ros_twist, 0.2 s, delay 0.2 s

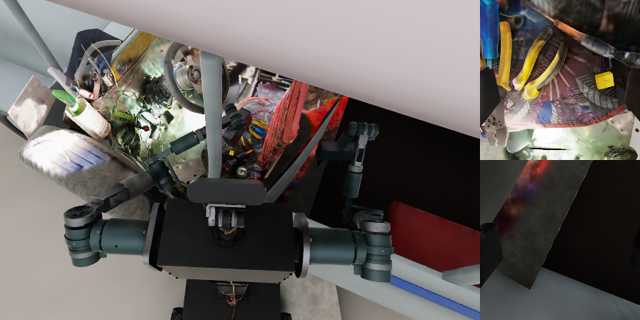R 433 -406 137, 3 2 -100, 4 -100 -2, 80. L 548 -18 137, 18 -16 -97, -84 50 -24, 80. Camera -170 -35 1263, 47 2 -88, 5 -100 1

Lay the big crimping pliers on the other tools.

finished: true
